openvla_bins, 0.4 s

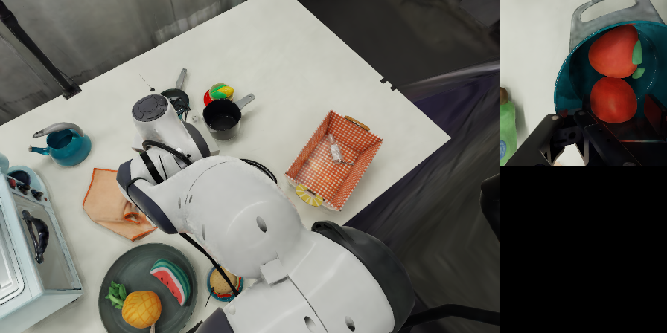R -189 22 861, -1 39 92, 51 80 -33, 56. Camera 858, 1 -38 -92

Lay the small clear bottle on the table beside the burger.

129 107 78 128 128 128 159
